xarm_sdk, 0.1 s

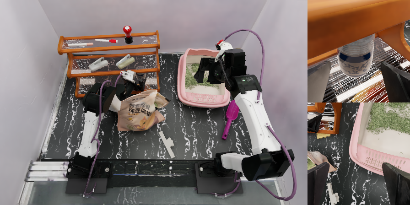R 341 -221 300, 77 27 -58, 18 -96 -21, 87. L 521 94 56, 88 -46 8, -47 -88 3, 81. Camera -181 8 963, 50 0 -86, 0 -100 0
right.set_servo_cartesian([341.2, -220.7, 300.0, -159.6, -52.0, -5.9])
right.set_gripper_position(850)
left.set_servo_cartesian([520.8, 94.1, 55.7, 17.0, -84.9, 135.3])
left.set_gripper_position(796)

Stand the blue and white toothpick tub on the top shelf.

right.set_servo_cartesian([341.2, -220.7, 300.0, -159.7, -52.1, -5.8])
left.set_servo_cartesian([530.5, 92.2, 57.1, 7.4, -84.8, 144.8])
left.set_gripper_position(730)
